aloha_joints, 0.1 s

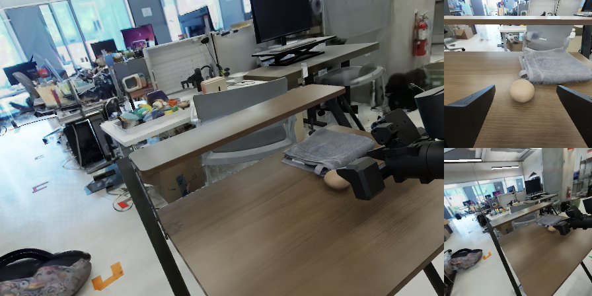R joints 1 141 53 67 0 0, 517 7 73, 93 1 -35, 1 -100 0, 86. Camera 193 428 372, 84 -37 -40, -48 -85 -21
[0.016, 2.455, 0.918, 1.176, 0.008, -0.001, 1.00]

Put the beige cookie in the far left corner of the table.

[0.016, 2.454, 0.925, 1.172, 0.004, -0.002, 1.00]
